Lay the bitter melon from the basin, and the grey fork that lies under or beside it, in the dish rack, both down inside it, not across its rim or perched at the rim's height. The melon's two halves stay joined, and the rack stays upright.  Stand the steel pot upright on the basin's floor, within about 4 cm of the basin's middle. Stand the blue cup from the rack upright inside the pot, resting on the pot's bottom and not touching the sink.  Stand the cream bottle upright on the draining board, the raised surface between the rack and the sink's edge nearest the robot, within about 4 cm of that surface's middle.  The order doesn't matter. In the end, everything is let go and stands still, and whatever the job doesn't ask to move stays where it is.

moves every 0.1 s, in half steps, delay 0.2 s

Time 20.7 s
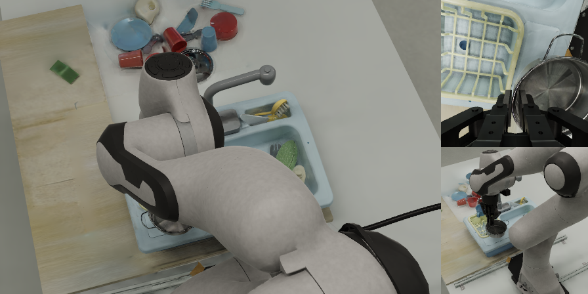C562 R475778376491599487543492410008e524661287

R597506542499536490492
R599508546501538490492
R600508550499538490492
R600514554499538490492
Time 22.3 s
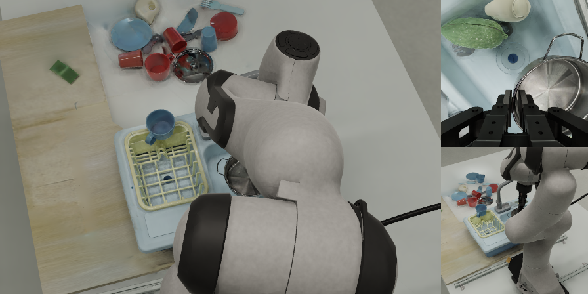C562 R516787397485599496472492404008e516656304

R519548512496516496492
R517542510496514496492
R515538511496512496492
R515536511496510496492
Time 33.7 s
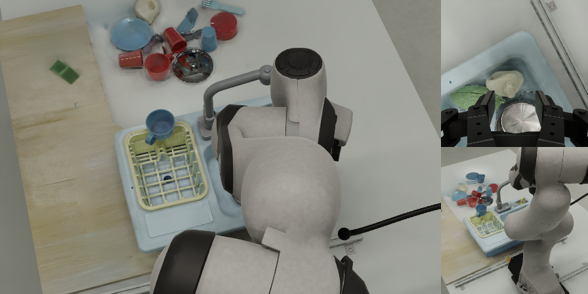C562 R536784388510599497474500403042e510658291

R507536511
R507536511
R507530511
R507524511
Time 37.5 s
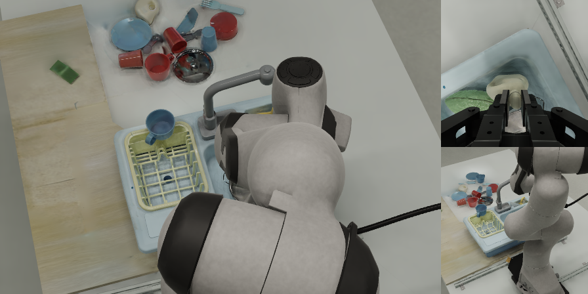C562 R536790389509600497475500403013e511657297

R500416502500512500490
R490380499500528500490
R478358500504540502490
R447382491506544501490
R424416482504544502490
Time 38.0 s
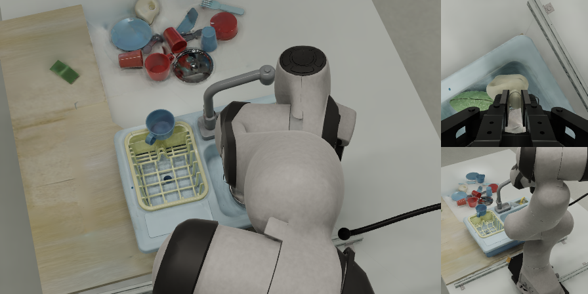C562 R536775388509599495464499407013e509660287

R417452476502538502490
R411478473500534502490
R406494469500532504490
R404500468500530504490
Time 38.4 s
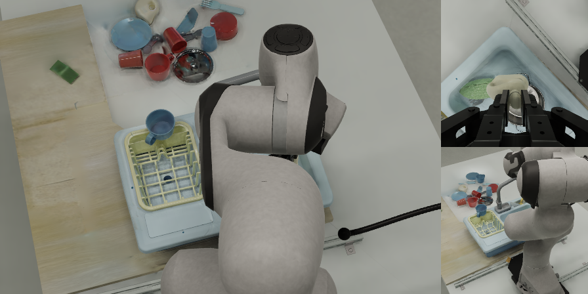C562 R527766385509599496449501414013e506665275

R402500464500528502490
R400500464500528502490
R402498464500526502490
R402500466502524502490
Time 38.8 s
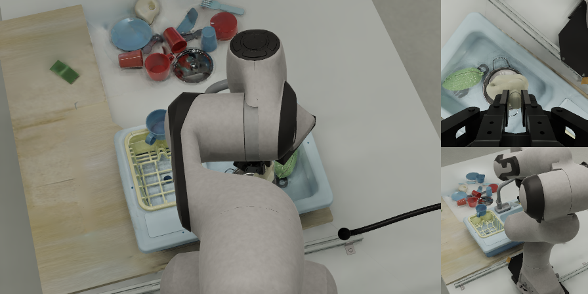C562 R512766379508599494437500422013e507670268

R402500466502522502490
R404502466500520502490
R402502464500518502490
R402504466500518502490
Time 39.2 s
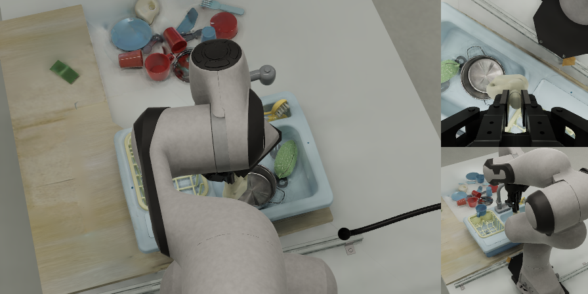C562 R499766375508600494430501428013e509673263

R406504467500518502490
R429504475500516502490
R439506478498514502490
R446506481498512502490
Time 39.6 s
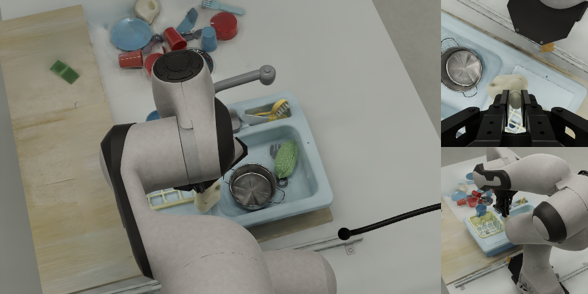C562 R488767371507600494426501433013e511675261

R448508483498512502490
R450506483498510502490
R454506487498510502490
R457506488498508502490
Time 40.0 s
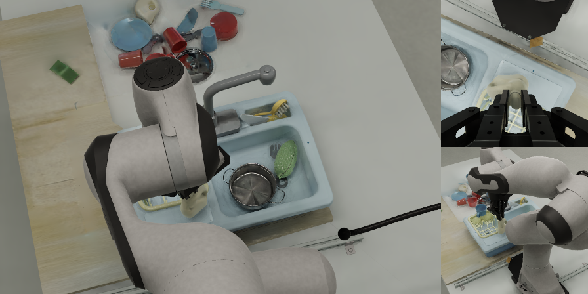C562 R483768369507600494423502436013e512675261

R459504490498508504490
R461504492498508504490
R461504492498508504490
R463504494498508502490e485492508
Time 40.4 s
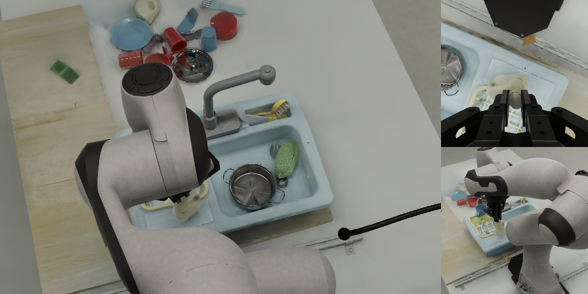C562 R480768367507600494422502438013e513675261

R467504495498506502490e485492508
R472502499
R476500500
R478498502498504504490
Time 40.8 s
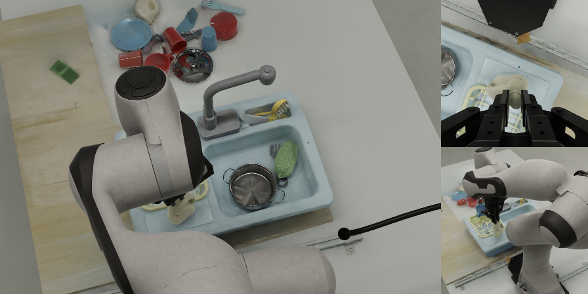C562 R478769366508600494421502438013e513676261

R478498502498504504490
R480498502498504504490
R482498504
R488498505
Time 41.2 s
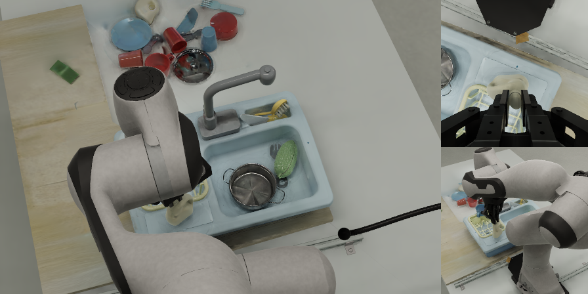C562 R477769366506600493421501439013e512676260

R492500505
R496502504
R500504502
R500504502
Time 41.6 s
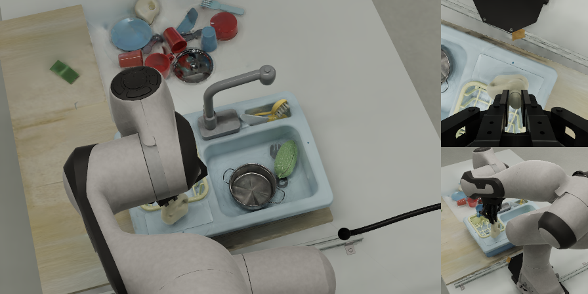C562 R475768366506600494420501440013e512675261

hold
hold
hold
hold
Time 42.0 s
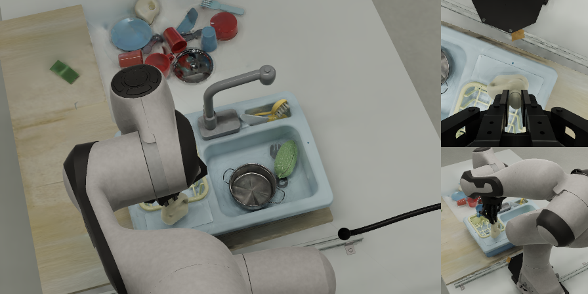C562 R475769366506600492420500440013e511675262

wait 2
R502508498
R500514498
R500520496
R501526494
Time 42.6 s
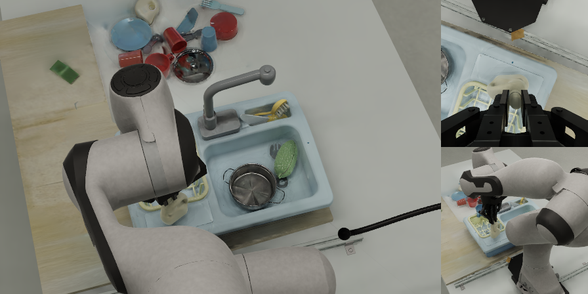C562 R475769367506600493420500440013e511674262

R501532492
R503530492
R503528492
R501524492
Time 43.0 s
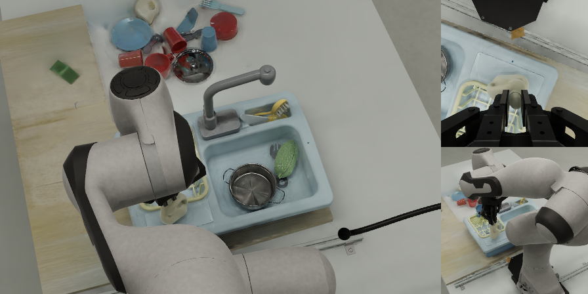C562 R475771367506600493420500440013e510673263

R501520492e494502497
R501516492e495504494
R503512494
R506510495
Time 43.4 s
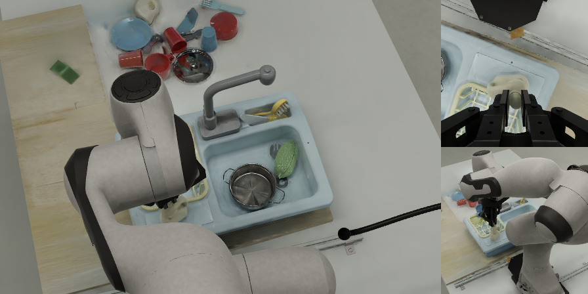C562 R474773366506600492420500440013e510673264

R506510497
R506508497
R508508497
R506506497
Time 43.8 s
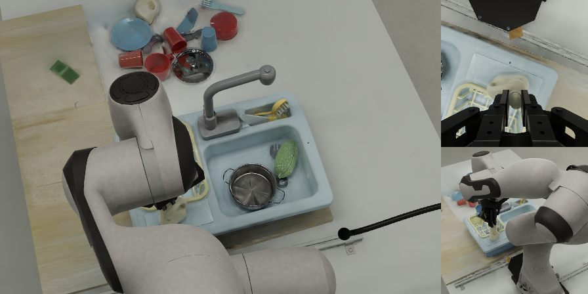C562 R474774366506600492420500440013e510673264

R504502500
hold
hold
hold
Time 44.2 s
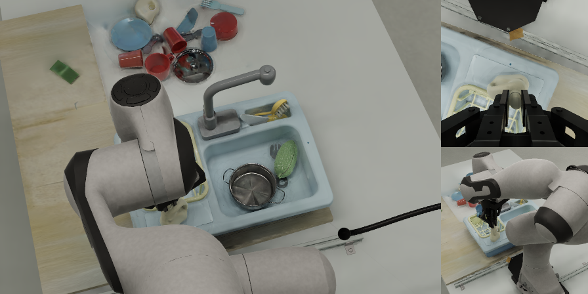C562 R475774366506600492420500440013e510673263

hold
R502500500500502500540
R502500500500502500540
R502500498500502500540
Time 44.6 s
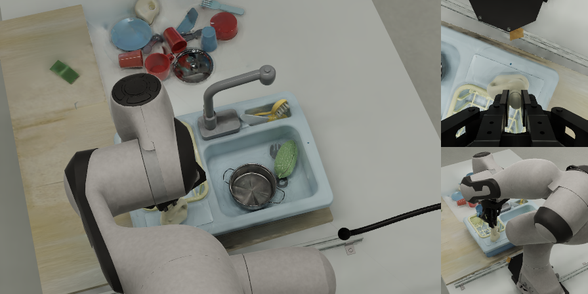C562 R475774366505600492420500440017e510673263

R502500498500500500540
R500496500502500500540
R498494502502500500535
R498494500502500500524
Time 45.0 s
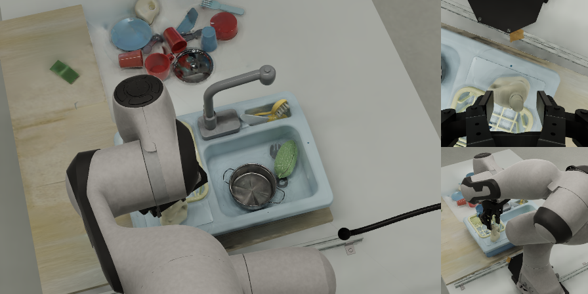C562 R475775366506600492420500440056e509673263

R498496500500500500513
hold
hold
hold
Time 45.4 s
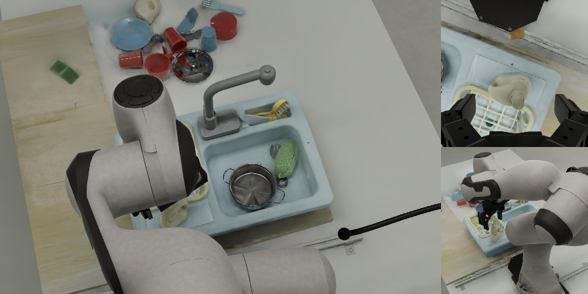C562 R475774366505600493420500440080e510674262

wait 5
R498458502500504500500
R497418506500508500500
R492424539504518500500
R491446571508528499500
R500476576506530497500
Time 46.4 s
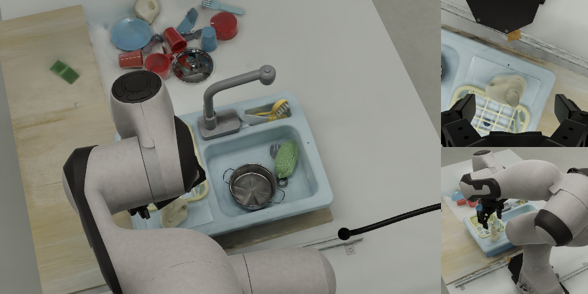C562 R473767367503600493418499443080e508674262

R501504586502530496500
R494522595500530496500
R486530602500530496500
R481534607498528498500
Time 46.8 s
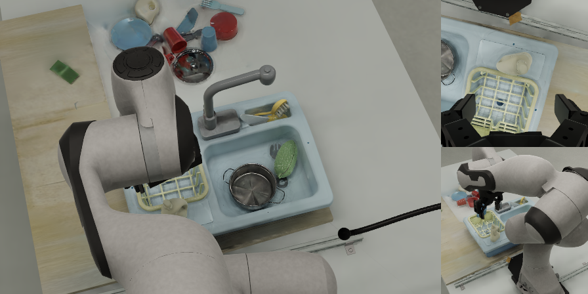C562 R473765378502600497410500456080e502670269

R477536609498528498500
R479536609498526498500
R481538609498524498500
R483540608498522500500
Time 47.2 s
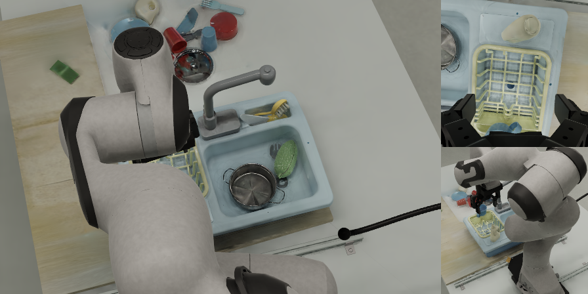C562 R471769389501600498406501466080e497663282

R484538602498520500500
R488532582498516500500
R489530571498514500500
R490528563500512498500
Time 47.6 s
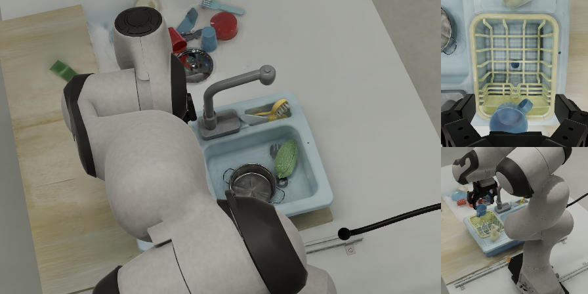C562 R469774402500600498403500476080e495658298

R492524557502512498500
R493524551502512498500
R495520547502510500500
R496520543502508500500
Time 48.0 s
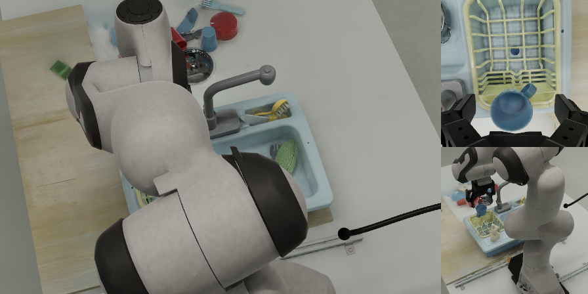C562 R468777408500600498402499481080e495656309

R498518540502508498500
R498518538502508498500
R496518539502506498500
R496516537500506500500
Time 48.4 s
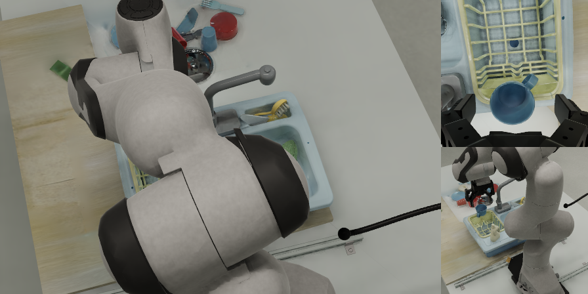C562 R468778411500600498401500484080e496656313

R497514530
R499512526
R500510524
R500508522
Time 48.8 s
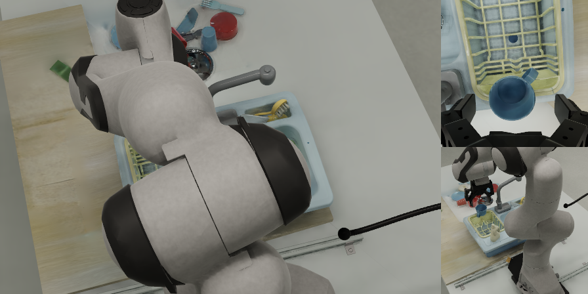C562 R467779413499600498401499486080e496656316

R502508520
R500508516
R499508512
R499506506
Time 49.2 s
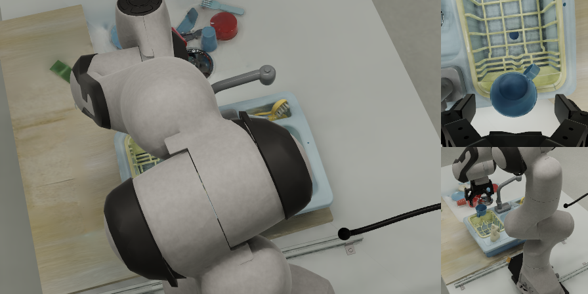C562 R468779415500600499401500486080e497656318

hold
hold
R502496498
R502496498
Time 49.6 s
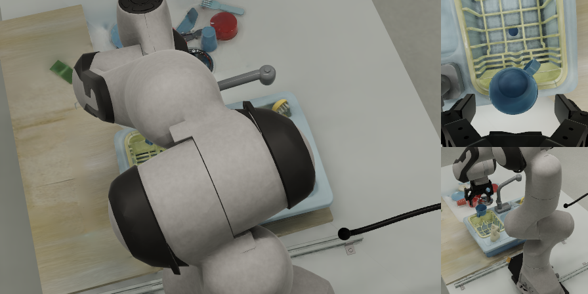C562 R467781416499600498401499487080e498656320

R502496498
R502496498
R504496498
R504496498
R504496498
R504496498
R504508498
R506518495502502498500
R506526495
R505532493
R503536494500504500500
R501538494
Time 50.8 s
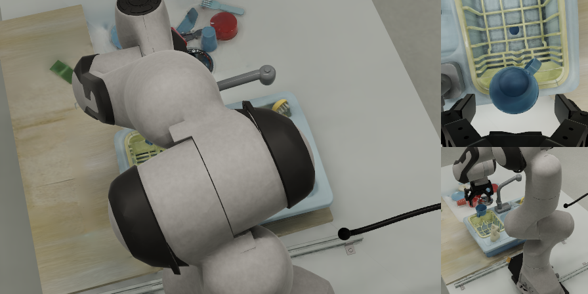C562 R468782416501600500401501488080e497656321

R500538496
R500538496
R500534498
R498528498
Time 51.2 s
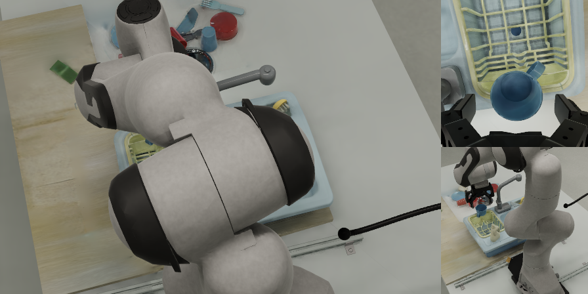C562 R468784415502600500401502489080e498656321

R498524498
R498520498
R498518498
R498516498
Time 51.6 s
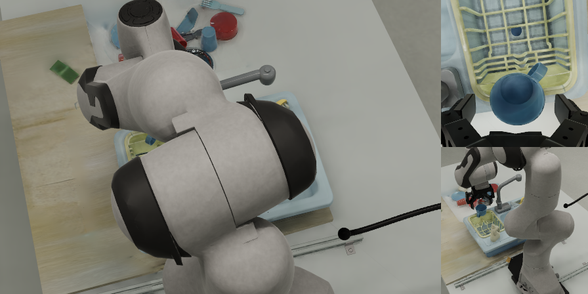C562 R469786415501600500401501489080e498656323

R498516498
R498512498
R498508498
hold
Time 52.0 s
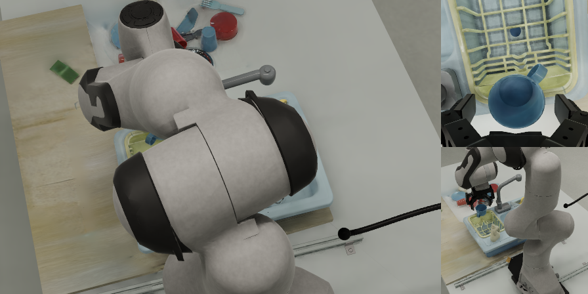C562 R468788415500600499401500489080e499656325

hold
R500496500
R502494502
R502496502
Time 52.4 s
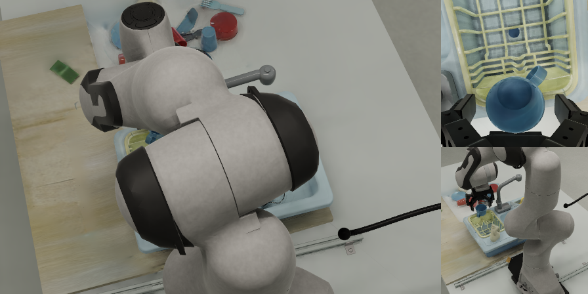C562 R468788415500600499401500489080e499656326

R502496502
R502496502
R502496500
R502496500
R502496500
R502496500502502500460
R502496500502502500460
R502496500500502500460
R502496500500500500460
R502498498500500500460
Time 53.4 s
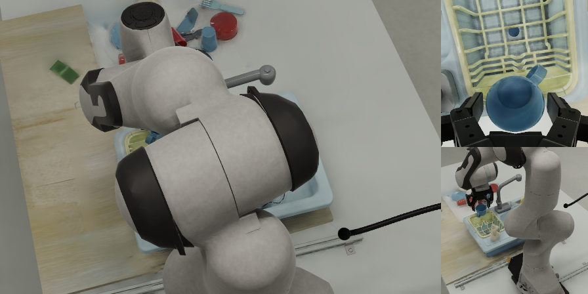C562 R468788415500600499401500489056e499656326

R500500496500500500460
R500500496498500500460
hold
hold
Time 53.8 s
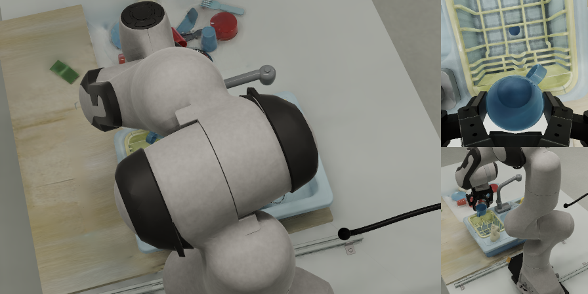C562 R468788415500600499401500490056e498656324

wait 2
R507462487500496500490
R514422480500492500490
R532420461502480500490
R546430443504468500490
R546454437504468502490
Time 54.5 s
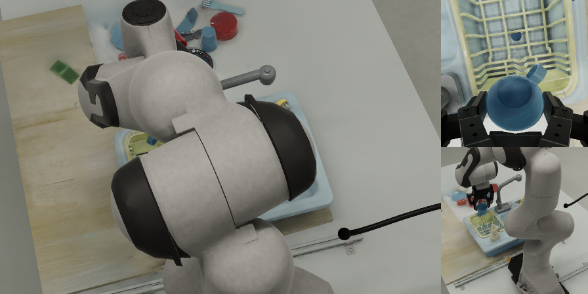C562 R471781412501600497401500485056e497656316

R553480426504468502490
R556492422502468502490
R560498419502468504490
R544498437502474504490
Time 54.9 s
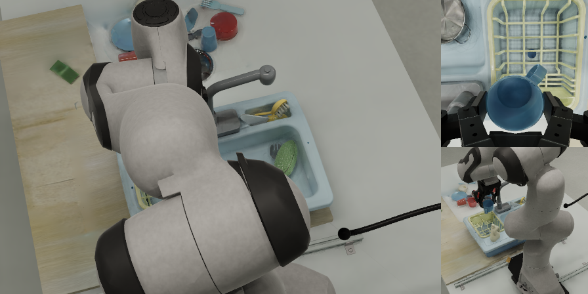C562 R480777403502600498405501470056e496657301

R549500445502472504490
R553504448502468504490
R563508447500464504490
R572520458500462504490
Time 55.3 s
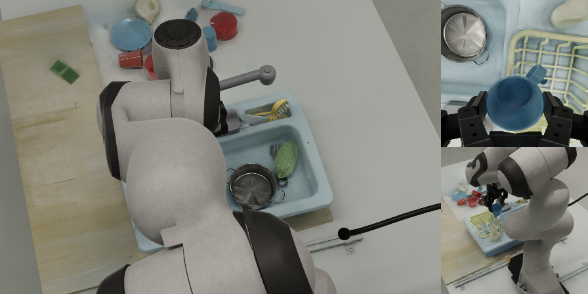C562 R487777396502600499409502459056e496659291

R580528472502460504490
R579534484502460502490
R578540498504456500490
R573540507502454500490
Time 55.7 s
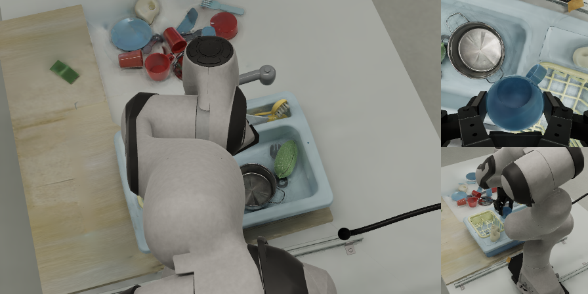C562 R498780390500600498417499444056e498661286

R556534512502460500490
R544538516500468500490
R534540517500474498490
R530542515498478498490
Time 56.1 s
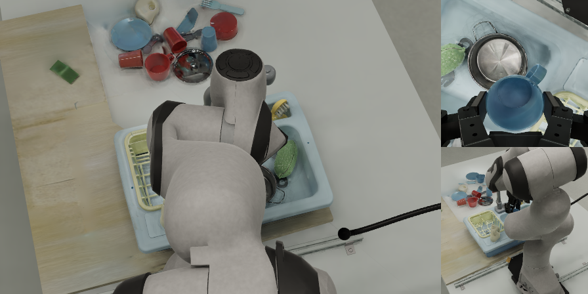C562 R507784389500600500429500430056e500660288

R526540513498480500490
R524536514498482500490
R524532514498484500490
R521530512498486500490
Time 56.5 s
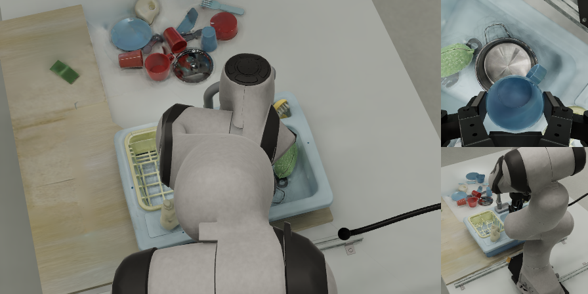C562 R510788390500600500435501424056e501658293

R521528512498486500490
R521528512500486500490
R517524512500488498490
R513520511500490498490
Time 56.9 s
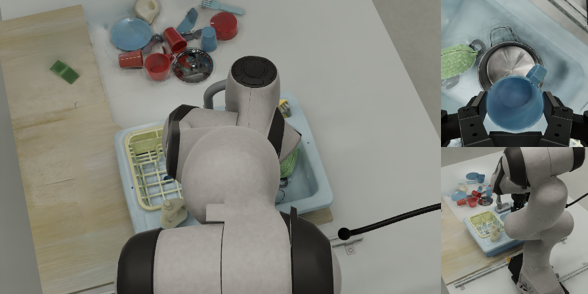C562 R512790391500600500438500421056e502657297

R511518509498492498490
R509514509500494500490
R509512509
R509512509
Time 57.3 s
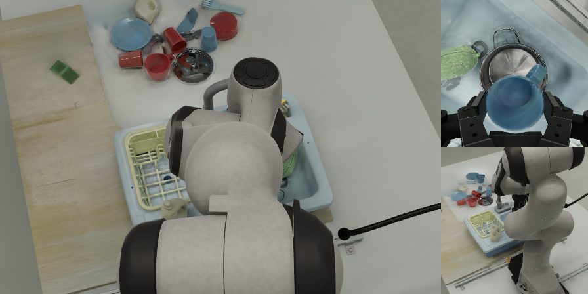C562 R513791391501600500440500420056e502657299

R509512507
R505510506
R502506504
R500500504
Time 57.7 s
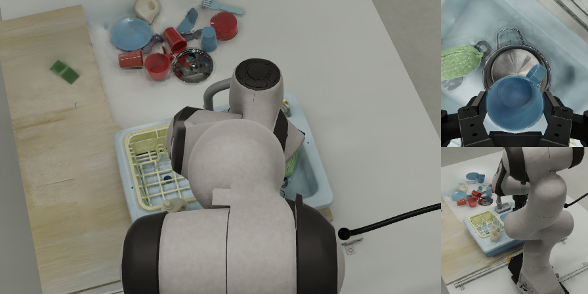C562 R514793391501600500441500419056e503656301

R499496506
R499494506
R498494504
hold
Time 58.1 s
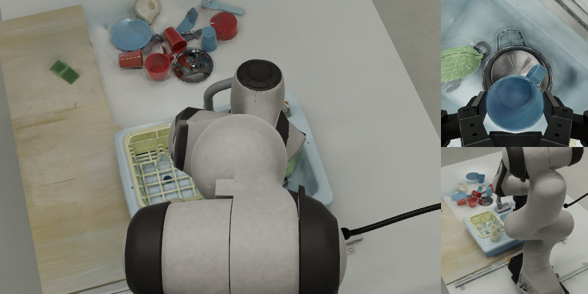C562 R514793392500600500441500419056e503656302

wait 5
R500518496
R500532496
R500544496
R500542498
